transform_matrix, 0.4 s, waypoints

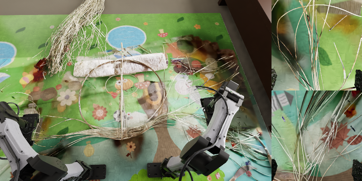R 252 -423 170, -1 -13 -99, -100 -2 1, 93. L 189 438 178, 0 14 -99, 100 4 0, 94. Camera 51 -38 917, 42 -3 -90, -3 -100 1
right matrix: 0.021 -1.000 -0.010 0.252 -0.992 -0.020 -0.128 -0.423 0.128 0.012 -0.992 0.170; gripper: 0.093
left matrix: -0.043 0.999 -0.003 0.189 0.989 0.043 0.139 0.438 0.139 0.003 -0.990 0.178; gripper: 0.094

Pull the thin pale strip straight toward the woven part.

right matrix: 0.021 -1.000 -0.009 0.253 -0.991 -0.020 -0.129 -0.423 0.129 0.011 -0.992 0.171; gripper: 0.094
left matrix: -0.042 0.999 -0.007 0.189 0.990 0.043 0.135 0.438 0.135 -0.002 -0.991 0.176
